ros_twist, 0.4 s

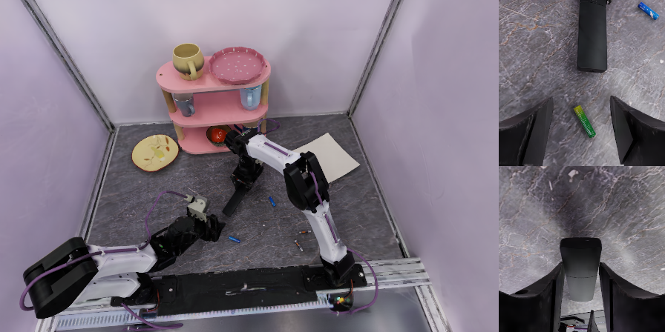R 334 -27 51, 2 1 -100, -56 -83 -2, 37. L 207 78 54, 73 -55 -40, -52 -83 19, 60. Camera -176 -25 925, 57 -3 -82, -7 -100 -1

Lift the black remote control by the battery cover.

right_twist: {linear: {x: 0.025, y: -0.002, z: 0.089}, angular: {x: 0.88, y: -0.53, z: -0.26}}
right_gripper: {position: 0.000}
left_twist: {linear: {x: 0.055, y: 0.052, z: 0.000}, angular: {x: -0.74, y: 0.88, z: 0.08}}
left_gripper: {position: 0.067}
